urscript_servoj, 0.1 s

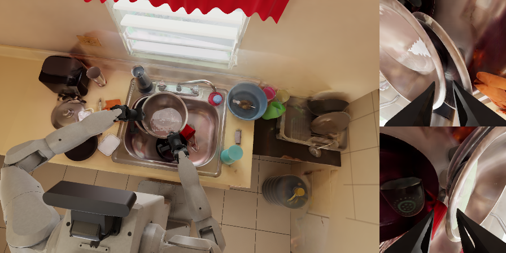R joints 11 -19 24 110 76 2 45, 470 -54 129, 61 38 -69, 61 32 72, 43. L joints 40 51 -65 -104 -52 -25 55, 548 138 187, 28 -26 -92, -14 94 -31, 35. Camera 198 -197 1304, 28 4 -96, 14 -99 0
servoj([0.1909, -0.3268, 0.4183, 1.9184, 1.3255, 0.0340, 0.7913]) # right
rq_move(133) # right
servoj([0.6951, 0.8874, -1.1396, -1.8102, -0.9141, -0.4311, 0.9621]) # left
rq_move(157) # left

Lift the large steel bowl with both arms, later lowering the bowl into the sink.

servoj([0.1827, -0.3181, 0.4228, 1.9047, 1.3259, 0.0339, 0.7845]) # right
rq_move(140) # right
servoj([0.6920, 0.8795, -1.1432, -1.7999, -0.9200, -0.4322, 0.9540]) # left
rq_move(162) # left
